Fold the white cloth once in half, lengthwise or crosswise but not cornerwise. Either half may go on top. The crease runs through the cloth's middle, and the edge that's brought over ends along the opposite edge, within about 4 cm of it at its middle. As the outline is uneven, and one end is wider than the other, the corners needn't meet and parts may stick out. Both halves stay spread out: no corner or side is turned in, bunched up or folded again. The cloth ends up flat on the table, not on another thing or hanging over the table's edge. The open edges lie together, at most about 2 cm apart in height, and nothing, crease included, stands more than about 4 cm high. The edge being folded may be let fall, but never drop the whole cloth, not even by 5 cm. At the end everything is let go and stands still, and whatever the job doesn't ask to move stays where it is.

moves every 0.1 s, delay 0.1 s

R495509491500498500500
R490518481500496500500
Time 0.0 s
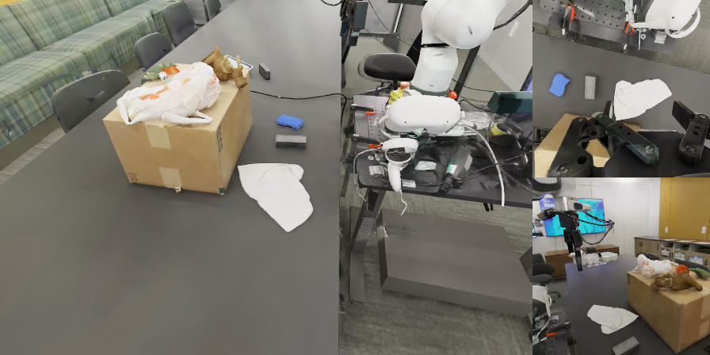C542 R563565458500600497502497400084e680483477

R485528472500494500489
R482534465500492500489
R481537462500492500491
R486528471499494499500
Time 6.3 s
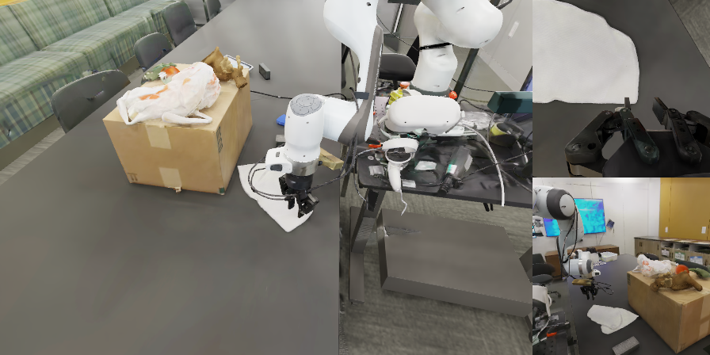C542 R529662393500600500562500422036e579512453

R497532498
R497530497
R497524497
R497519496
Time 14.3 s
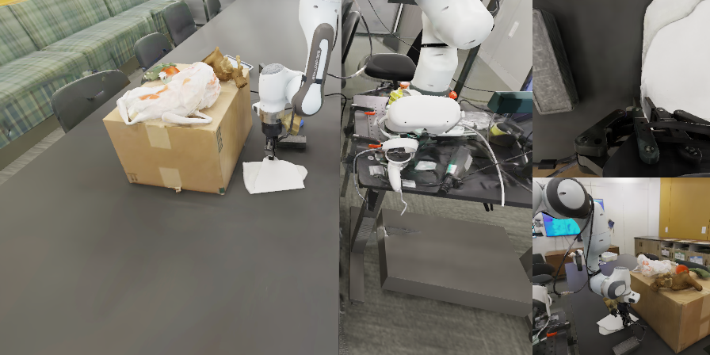C542 R512674473500600501475501403009e572514481

hold
hold
hold
hold
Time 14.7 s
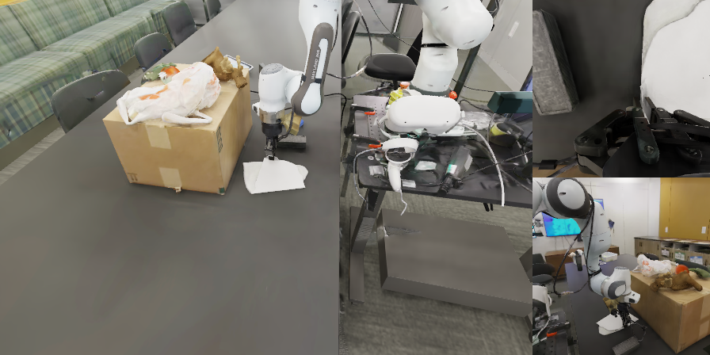C542 R513674473501600500476500403009e572514481

hold
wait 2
R500500500500500500528
R500500500500500500528
R500500500500500500526
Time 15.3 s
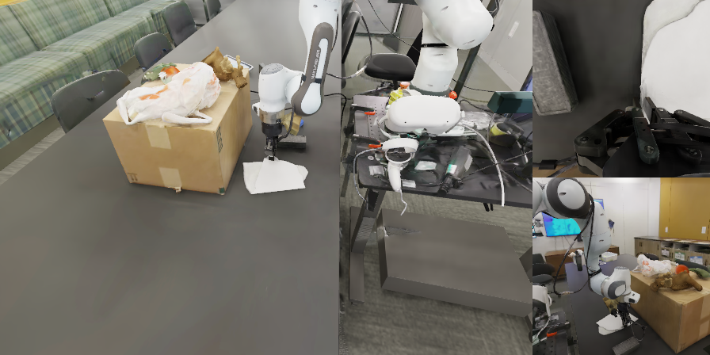C542 R513674473501600500476500403015e572514481

R500500500500500500518
R500500501500500500509
hold
hold
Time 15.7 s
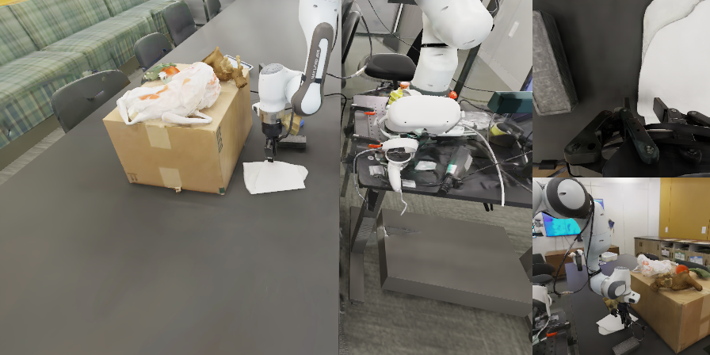C542 R513674473501600500476500403037e572514481

hold
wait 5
R500485501
R500470502
R499447504
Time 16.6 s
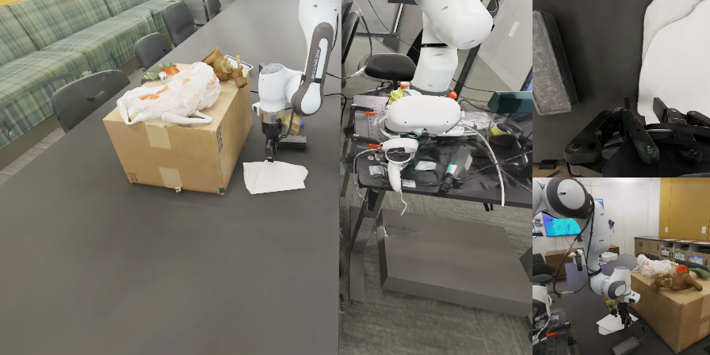C542 R513674473501600500476500403037e573512482

R501428506
R505416507
R510411508
R514434506
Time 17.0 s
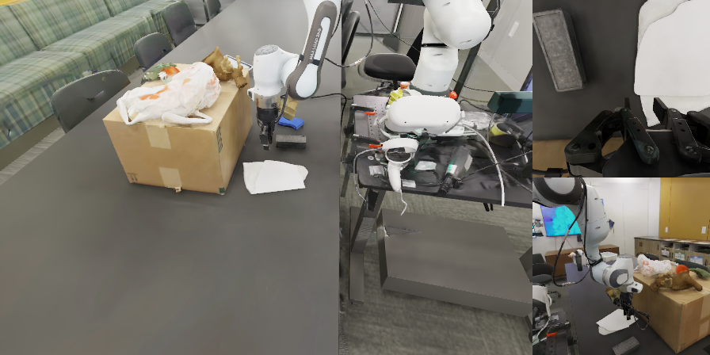C542 R509658474500600500476500403037e579504483

R516459503
R516482501
R515495499
R512499499
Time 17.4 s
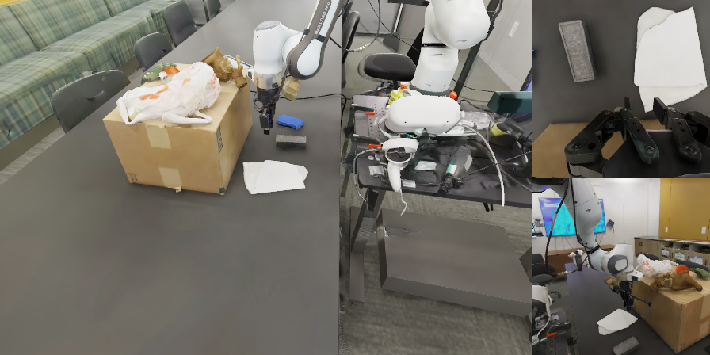C542 R510644476500600500476500403037e588494484

R509498500
R505497500
R502495500
R500495500
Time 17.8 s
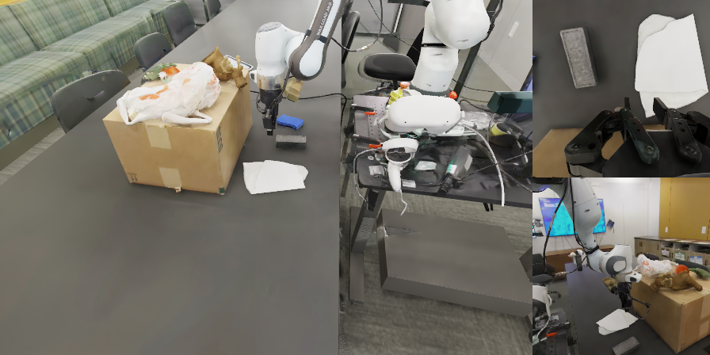C542 R512645475502600500476500403037e588494484

R499497500
hold
hold
hold
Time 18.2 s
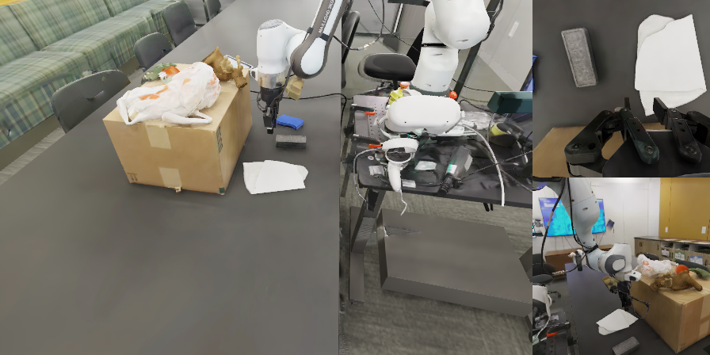C542 R512644476501600500476500403037e590493484

hold
hold
hold
hold
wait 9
